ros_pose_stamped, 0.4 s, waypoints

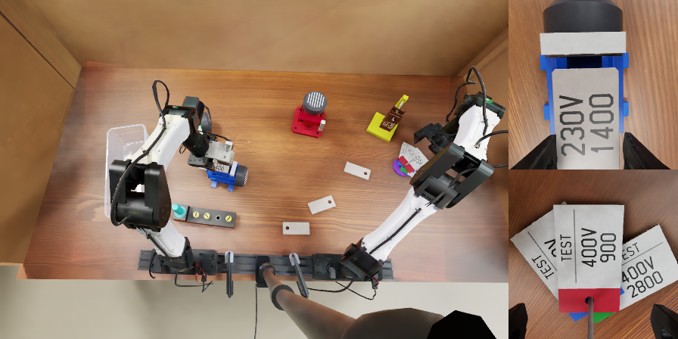R 367 -521 90, 0 2 -100, -85 -53 0, 79. L 299 173 108, -9 -30 -95, -98 19 3, 39. Camera -37 23 930, 36 2 -93, 4 -100 -1
right_pose: {position: {x: 0.3673, y: -0.5210, z: 0.0897}, orientation: {x: -0.875, y: 0.484, z: 0.006, w: 0.006}}
right_gripper: {position: 0.0793}
left_pose: {position: {x: 0.2985, y: 0.1725, z: 0.1085}, orientation: {x: 0.629, y: -0.762, z: 0.088, w: 0.130}}
left_gripper: {position: 0.0394}

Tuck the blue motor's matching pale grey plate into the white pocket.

right_pose: {position: {x: 0.3673, y: -0.5210, z: 0.0897}, orientation: {x: -0.875, y: 0.484, z: 0.005, w: 0.006}}
right_gripper: {position: 0.0798}
left_pose: {position: {x: 0.2979, y: 0.1715, z: 0.1099}, orientation: {x: 0.627, y: -0.762, z: 0.100, w: 0.129}}
left_gripper: {position: 0.0295}
